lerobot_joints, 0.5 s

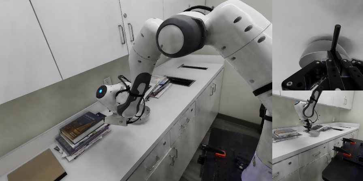R joints -6 44 -1 -99 -51 138 114, 658 -173 116, 4 -53 -85, 99 13 -4, 9. Camera 174 423 685, 50 -74 -45, -86 -49 -15
{"j1.pos": -6.4, "j2.pos": 44.2, "j3.pos": -0.9, "j4.pos": -98.7, "j5.pos": -51.0, "j6.pos": 137.7, "j7.pos": 114.0, "grip.pos": 10}

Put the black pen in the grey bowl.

{"j1.pos": -7.3, "j2.pos": 47.3, "j3.pos": -1.2, "j4.pos": -93.1, "j5.pos": -47.7, "j6.pos": 132.5, "j7.pos": 111.4, "grip.pos": 0}
